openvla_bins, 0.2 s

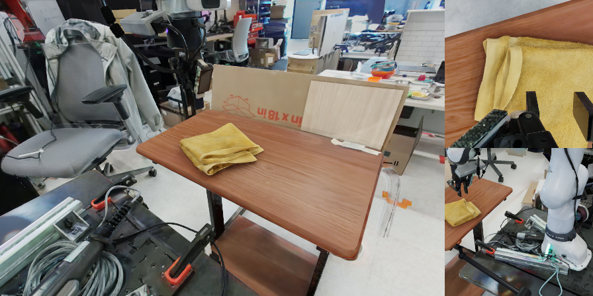R -63 -104 490, 5 85 53, -61 -39 69, 34. Camera 332, -7 -84 -54

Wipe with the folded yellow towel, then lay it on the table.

132 129 130 129 131 129 98
